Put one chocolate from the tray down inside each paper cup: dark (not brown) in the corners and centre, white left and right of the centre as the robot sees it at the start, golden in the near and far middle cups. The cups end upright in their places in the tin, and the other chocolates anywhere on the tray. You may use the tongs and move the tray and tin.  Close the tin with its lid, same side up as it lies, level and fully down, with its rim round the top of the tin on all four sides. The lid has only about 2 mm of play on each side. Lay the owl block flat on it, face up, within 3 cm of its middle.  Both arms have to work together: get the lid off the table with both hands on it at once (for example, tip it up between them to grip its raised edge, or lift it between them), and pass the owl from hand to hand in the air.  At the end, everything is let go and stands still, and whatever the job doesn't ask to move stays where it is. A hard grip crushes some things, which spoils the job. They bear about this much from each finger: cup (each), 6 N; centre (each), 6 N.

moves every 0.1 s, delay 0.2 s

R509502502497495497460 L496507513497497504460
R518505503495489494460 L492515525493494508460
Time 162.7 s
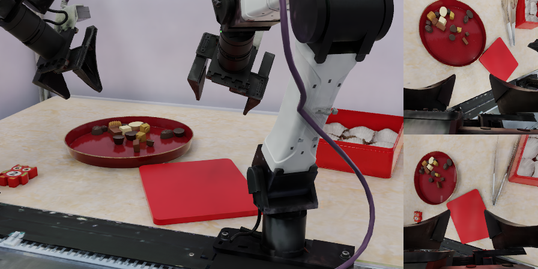C519 R505571499495566575594528481084 L437568509557565550580470448084

R520505503494487493460 L491516529492494509460
R523502505494484492479 L491516534492494510460
R520497507495481492484 L491512534492495510460
R517493509496482493494 L493503532495496507468
R519493509496481492500 L493506536495496509489
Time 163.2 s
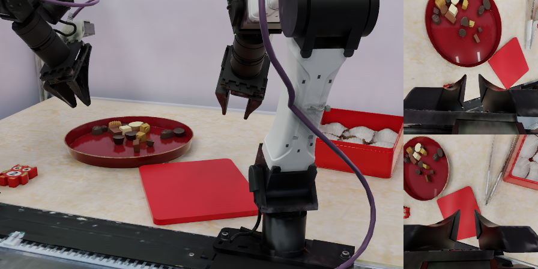C519 R513576499493574567597520489031 L433577518543578545588475460011

R519495507495479492500 L490511535493496510500
R518495507496481493500 L490510531494496510500
R520496507495480492500 L489512534493495510500
R521497506495479492500 L487512534492495511500
R519496506496481492500 L488509533494495511500
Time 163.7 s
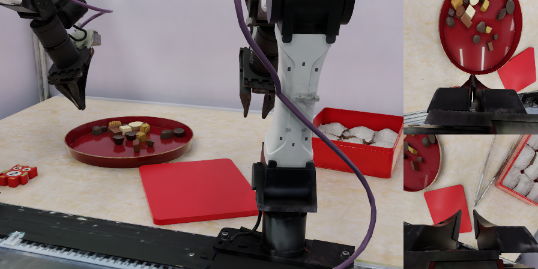C519 R522577501488581558599509508031 L430584532529588539594482471000

R522497506495481492500 L485513535493494512500
R522497505494480492500 L483515533492494514500
R520496506495481493500 L484511531493494512500
R524498506494480492500 L483517531493494513500
R526500504493478491500 L481522526492494513500
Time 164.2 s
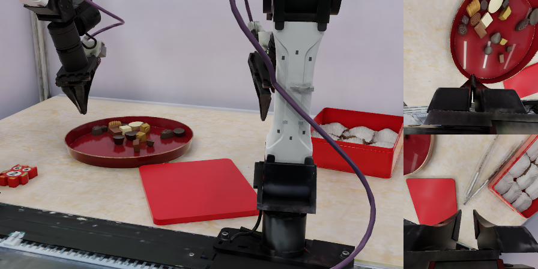C519 R531579503486586548597502525031 L428590545516594531598490480000

R531500506491476490500 L485515519495496510500
R534502506491475489500 L487508511497498507500
R534503504490474489500 L489499502499500505500
R535503502489473489500 L493493503501500503500
R536502502489473488500 L493493504501500503500
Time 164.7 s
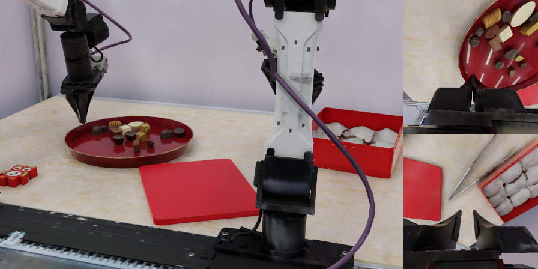C519 R542582506486593535588495548031 L425597550506597524599497486000

R538502502489474487500 L494493504501500503500
R539503500488474487500 L494493504
R539503499488475487500 L495496503
R530501497490481490500 L496499501
R527500496491483490500
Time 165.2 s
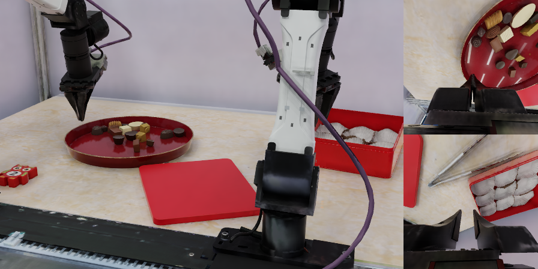C519 R555585509490597520569492572031 L424596551504597525599499486000

R524498496491485491500
R525498499492486492500
R522498499493489493500
R518501496494491495500
R514501495494492495500
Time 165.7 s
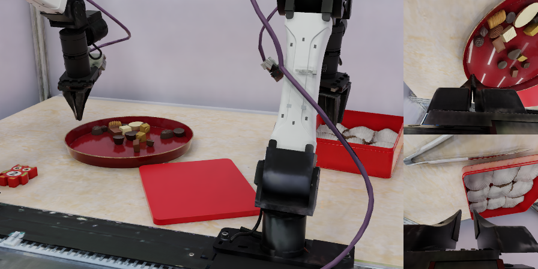C519 R564587510497599512554492584031 L423596551503597525599500485000

R513501497495494496500
R513502498495495496500
R513502498496495497500
R513501498496495497500
R512499498497496497500
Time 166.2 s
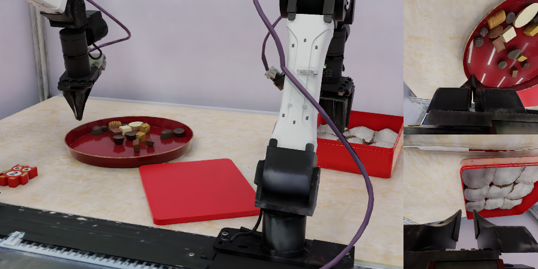C519 R567589510500600507546494588031 L423595551503597525599500485000

R510498499498498497500
R507496499498499498500
R506496499
R505496498
R505496498
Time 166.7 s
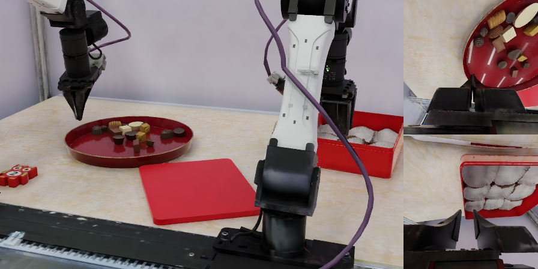C519 R568590510501600506544494590031 L423595551503597525599500485000

R505496498
R503498497
R501499497
R499501497
R499501498
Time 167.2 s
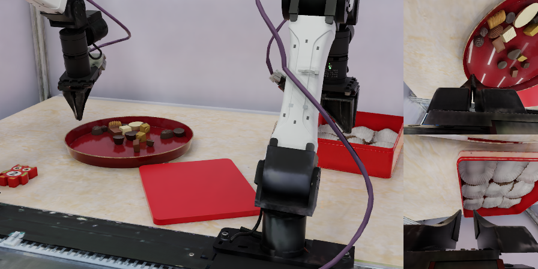C519 R570589510503600505544494590031 L423595551503597525599500485000

hold
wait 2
R498509498 L500511499
R497517495 L499521498
R496522494 L499530497
R497522496 L497537494
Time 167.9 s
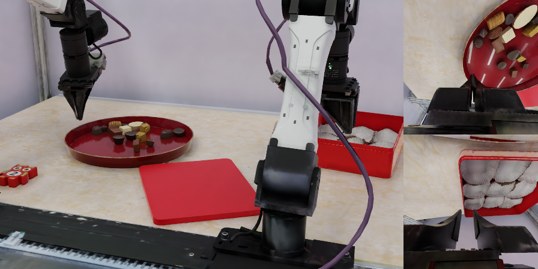C519 R569592508502600502544497590031 L423597552504596527599500485000

R499512502503500499500 L498529495
R501511504504500499500 L499522497
R500513503503500499500 L499517497
R499516502 L498516496
R500516502 L497516493
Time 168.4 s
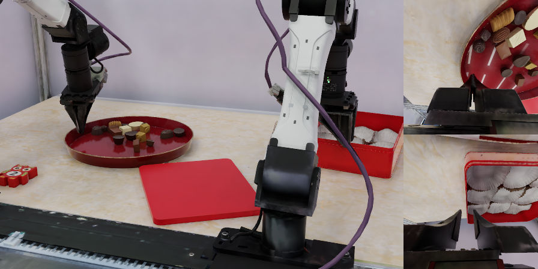C519 R569597507502600502544497590031 L423604553504596527599500485000

R500515502 L497514493
R499512501 L497512493
R499509500 L496512492
R499507500 L496513492
R499506499 L496513491
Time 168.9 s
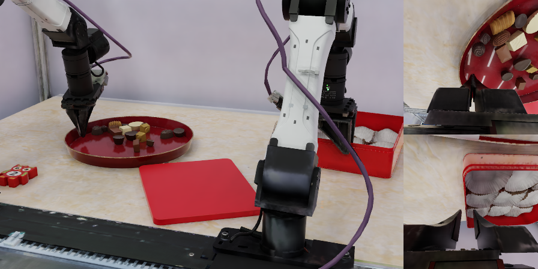C519 R569600508502600504544495590031 L424607553505596528599499485000

R499506499 L496513491
R498506499 L496512491
R498505499 L496512491
R499504499 L496512491
R499502500 L496513491
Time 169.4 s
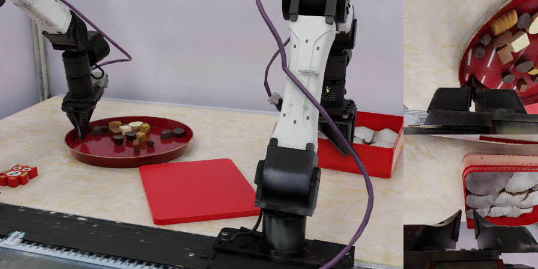C519 R569601507502600504544495590031 L424608553505596527599499485000

L495513491
L495512491
L496510491
L496509491
L496509491
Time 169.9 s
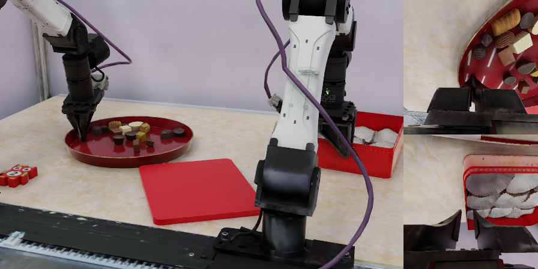C519 R569601507502600504544495590031 L424610553505596527599499485000

L495509491
L496509491
L496509491
L496509491
R500500500500500500470 L496501491
R500500500500500500470 L496493491
R500500500500500500481 L490492492
L485491492
R501487501 L477491493
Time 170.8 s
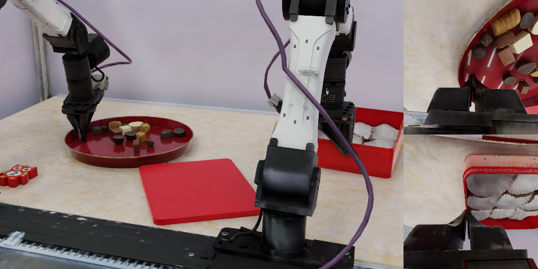C519 R569601507502600504544496590004 L424610553505596527599499485000

R501475501 L471491494
R501464501 L462491496
R502453505 L455491497
R503456509505500498498 L462492497
R501454510505500498498 L457493498501503502500
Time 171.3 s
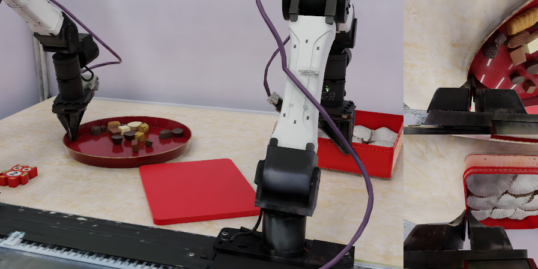C519 R568598505501600499544501590004 L415609553505597525599498487000

R497453507505500498498 L456494499501503502500
R497456507505500498498 L464494498501504502500
R484462509506496498498 L462493500501503503500
R469467509506493498498 L462493500501503503500
R462469510507491498498 L464493499501503502500
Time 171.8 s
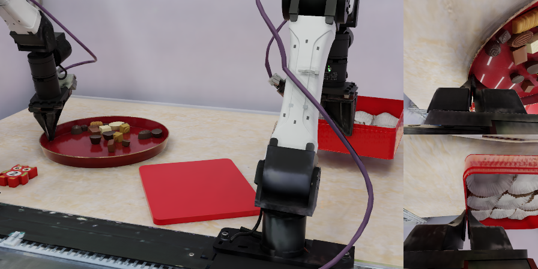C519 R568590506500600498544501590004 L402609554506597524599497488000

R457469510508491497498 L460493499501502502500
R457472508509492498498 L459493500501502503500
R460476506508494498498 L461493499501503503500
R459479508508494498498 L460493499501503503500
R458480510509494498498 L459493499501503502500
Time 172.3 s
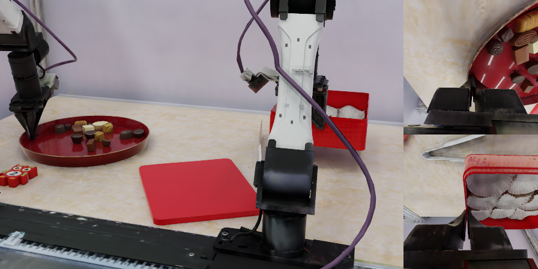C519 R549587508500600498528502596004 L389609556506597524599497488000

R460480510510494498498 L461494499501503502500
R459479511510494498498 L460494499501503503500
R459478512511494498498 L461494500501503503500
R461478513511495499498 L463494501501504503500
R460479513511494499498 L461494502501503502500
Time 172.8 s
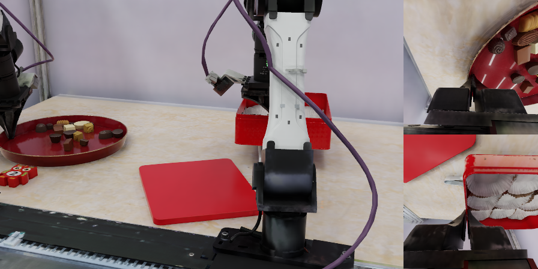C519 R534588509500600497517503599004 L377609557506597525599497488000

R459479513511494499498 L460494503500503502500
R461480513511495499498 L462495503500503502500
R459480515510494499498 L462498502499503502500
R458481516510494500498 L463500500498504502500
R459481518510495500498 L464500500498503502500
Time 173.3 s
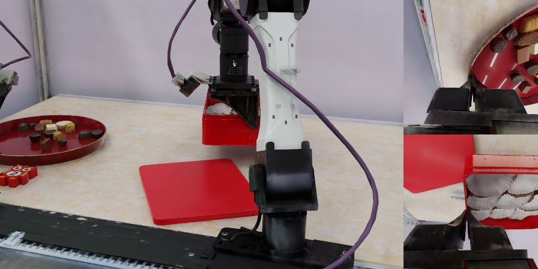C519 R515587509501600499503501600004 L362608559506596527599497488000

R458485519510494500498 L473499499498503502500
R456489519508494500498 L483499498499503502500
R460490518508495500498 L492498497499503502500
R458492521508495500498 L496498497499503502500
R458493520508494501498 L496499497
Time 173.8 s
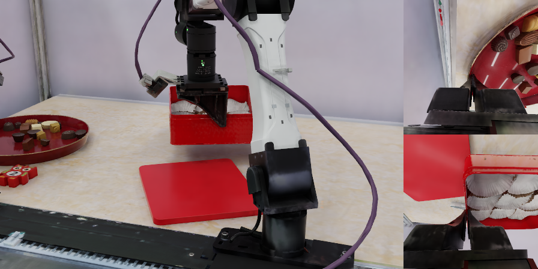C519 R500588511500600501492499600004 L355608559506596526599498487000

R463492520508495501498 L496498497
R461494519507495501498 L498490497
R459494520507494501498 L501482497
R462493520507495501498 L503478498
R459494518506494501498 L508472499500499500540
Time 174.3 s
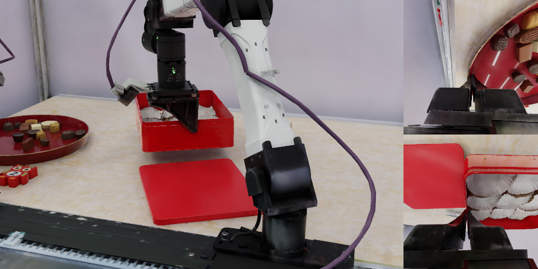C519 R486592515500600501481499598004 L355607558506597525599498485000

R459494516506494501498 L514467498501499500540
R463492516506495501498 L516466499502499500540
R475489513506497501498 L525465497504498500523
R487485509506499501498 L536467494504496499519
R496482508506501501498 L544470492504496499510
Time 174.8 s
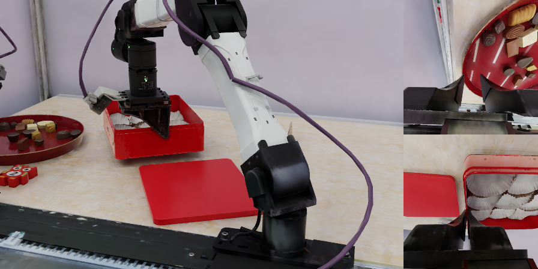C519 R471597518500600501472499596004 L357601558504597523599500484050

R498480509506502502498 L549474488503495498500
R498480510507502502498 L547479484502494498500
R498480510507502502498 L542483483501492498500
R498481510507502502498 L530488485500493498500
R498483509506501502498 L525489487500493498500
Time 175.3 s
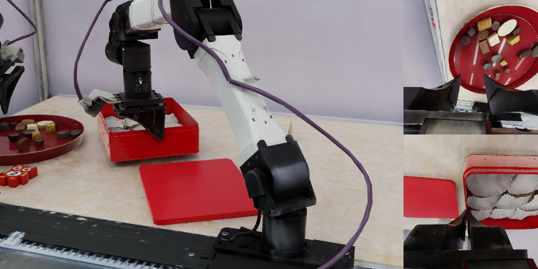C519 R471597518501600501471499596004 L373592557504596528599501484059

R498486506504501502498 L522490488500493498500
R499488504503500502498 L521490488500494498500
R499490502 L521490488501495498500
R500493500 L519491489501496498500
R500495500 L516492490501496498500
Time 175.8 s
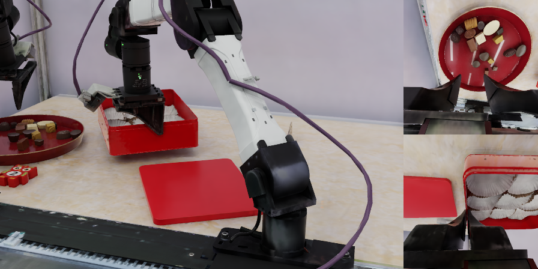C519 R470594520500600505472495596004 L380589555503596529599500488059

R500498500 L514493491500496499500
L514493491500496499500
R500503499 L514493491501496499500
R501503499 L512492492501496498500
R501503499 L509492493501497498500
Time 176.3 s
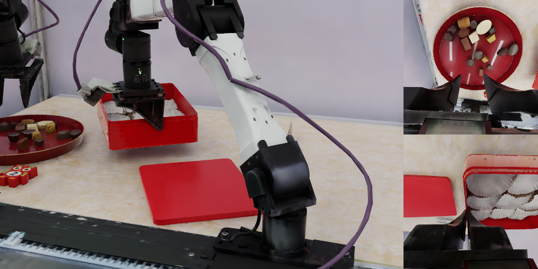C519 R470592520499600506472493596004 L384588554503596529599501489059

R501503499 L507494493501497499500
R500503499 L506495493
R500503499 L506495494
R500503499 L505495494
R500503499 L505495494
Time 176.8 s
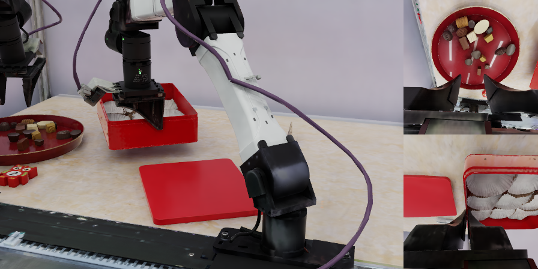C519 R470592520499600506472493596004 L385587553502596529599501490059

R500503499 L504496494
R500503499 L503498496
R500503499 L501501498
R500503499 L500502499
R500503499 L500502500
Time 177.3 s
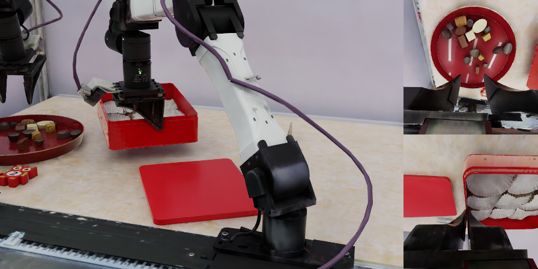C519 R470592520499600506472493596004 L387585552503595531600500492059

R500503499 L500502500
R500503499
R500503499
R500502499
R500503499
R500502499
R500502499
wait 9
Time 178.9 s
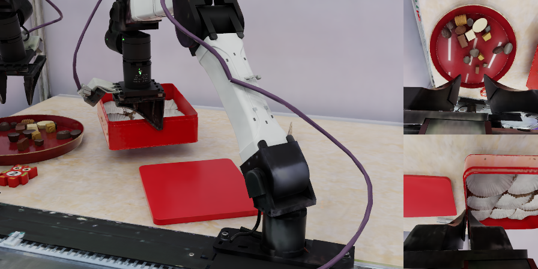C519 R470592520499600506472494596004 L387586552503595530600500492059

hold
R500511500497500499498
R501519500495500498498
R501524499495500498498
R499523500496500498498
R498516501
R498512502
R498510503
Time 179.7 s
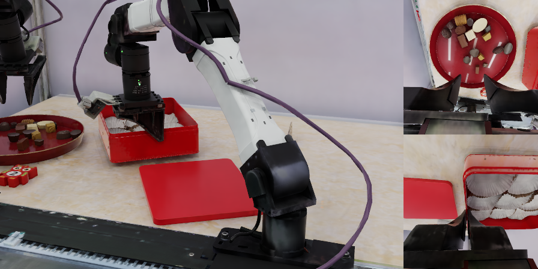C519 R471599519502600501472500596004 L387586552503595530600500492059

R498507503
R497504504
R497503503
R498503503
R499503502
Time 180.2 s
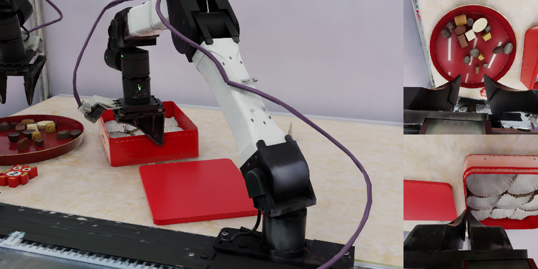C519 R470601519502600501472499596004 L387586552503595530600500492059

R499503501500500501524
R499502501500500501524
R500502500499500500520
R502502496
R503502495497500499500
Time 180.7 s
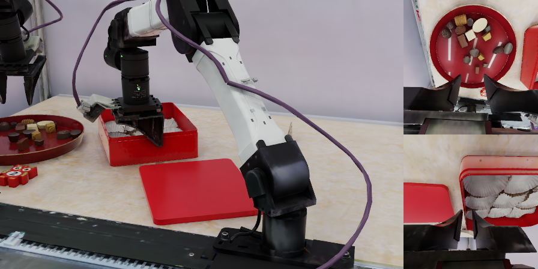C519 R469601521500600504472496596026 L387586552503595530600500492059

R503502495497500499500
R502502496
R502490496500500500500
R502478497503500501500
R501466499506500502500
R500454500508500503500
R506455495508507506540
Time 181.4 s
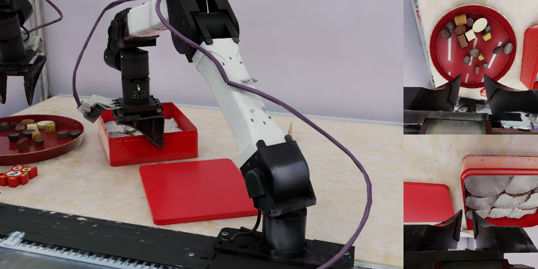C519 R470601520501600503472497596026 L387586552503595530600500492059

R512461491508515509540
R516471487506521512540
R516479487505525515522
R513483492505527517517
R511484492506528518507
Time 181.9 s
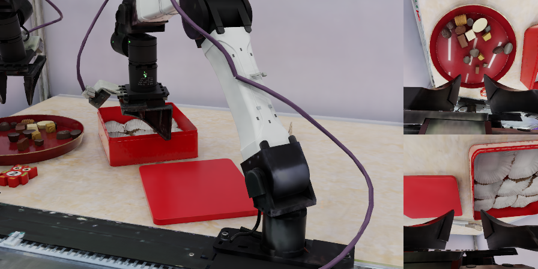C519 R476593514495600505488494599082 L387586552503595530600500492059

R508484492506528518500
R507483492506528518500
R506482493507528519500 L508503512500493499482
R507483493507528519500 L516507524500486500482
R508484493506527519500 L523510535500479500487
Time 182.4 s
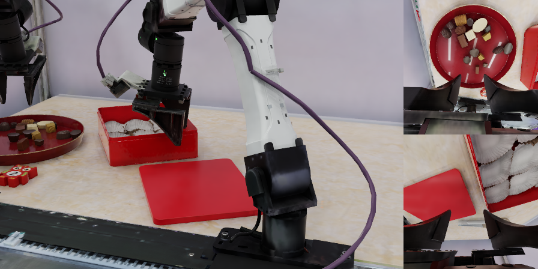C519 R484592508484598509520494598086 L387586553502595530600500494049

R507484494506527519500 L525511539501474500500
R507485495506527519500 L523509539502471500500
R507486494506527518500 L521508538502469500500
R507485494506527519500 L515515530501474500500
R507484494506527519500 L510523520501479501500
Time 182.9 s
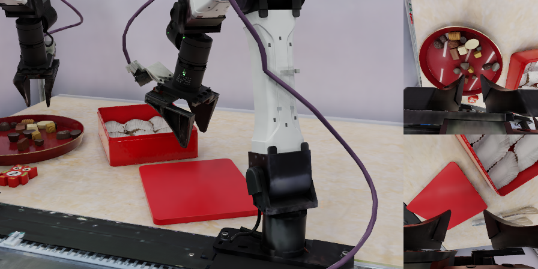C519 R491591502473595517550499586086 L398592568495595530598499518042

R509485494506526520500 L502520507500486501500
R509485494506525521500 L499510506501490501500
R510485494506524521500 L498502505503494501500
R509485494506524521500 L498500504502495501500
R509485494506523521500 L498500504502497501500
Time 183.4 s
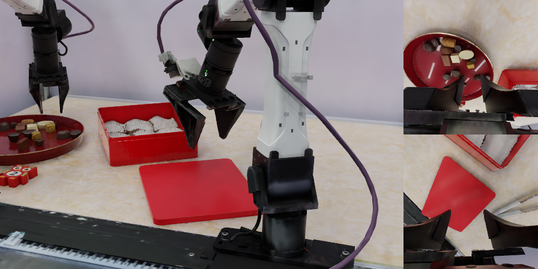C519 R498590495464589527574509567086 L400597571492596528595500530042

R509486494506523522500 L498501503502497501500
R510486493506523522500 L498500503
R510486494506523521500 L498501502
R508485495506521520500
R506486497507518518500
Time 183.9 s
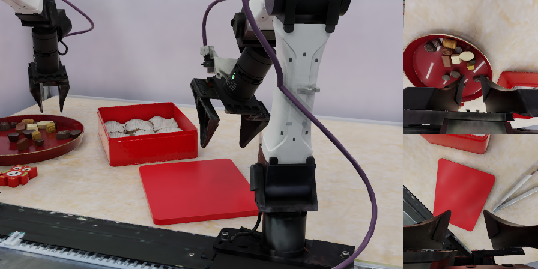C519 R505589489458582538587524544086 L399597572490595529594500533042

R504487499506515516500 L499501498
R500489502506510512500 L499501498
R499489503506508510500
R500490503506507509500
R502490502506507509500
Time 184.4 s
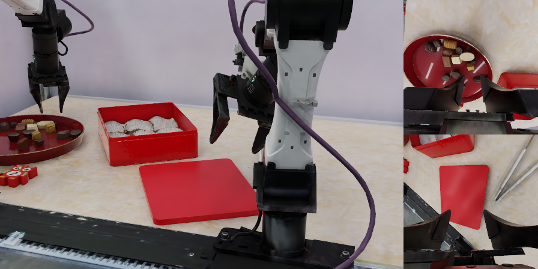C519 R509587486455576547589536527086 L399597572490595529594500533042

R503490502506508508500
R503490502506507508500
R501491502506506508500
R500491503506504506500
R498491505506502504500
